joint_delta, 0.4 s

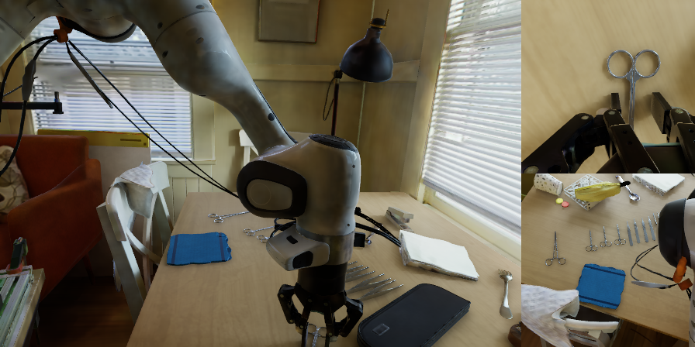R joints 10 41 -31 -115 36 147 90, 548 -220 12, 1 -1 -100, 71 -71 1, 31. Camera 252 -579 432, 43 86 -27, 90 -44 3

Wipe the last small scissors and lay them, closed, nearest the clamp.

R497502503504500493495501
